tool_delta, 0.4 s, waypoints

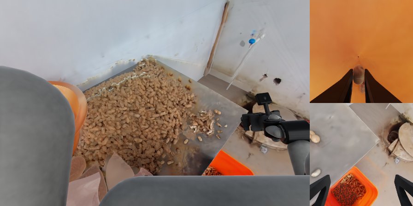R 424 528 409, 12 69 72, 98 -18 1, 89. L -510 570 296, -1 100 1, 62 1 -78, 15. Base. Camera 616, -1 72 69, 100 1 0

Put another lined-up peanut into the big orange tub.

R500500500500500500500 L497506528498499500511 B500500500
